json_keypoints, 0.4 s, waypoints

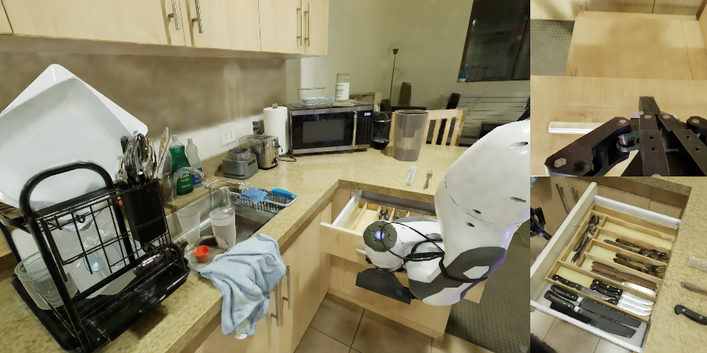R 484 -63 -100, 5 -66 -75, 99 13 -4, 0. Camera 324 675 498, 63 -69 -37, -75 -66 -6
{"arm": {"points": [477.7, 16.0, -9.6, 474.1, -64.5, -99.1, 494.3, -61.9, -100.0]}}

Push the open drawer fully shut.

{"arm": {"points": [480.1, 12.3, -6.3, 479.7, -65.7, -98.1, 499.5, -63.1, -98.2]}}
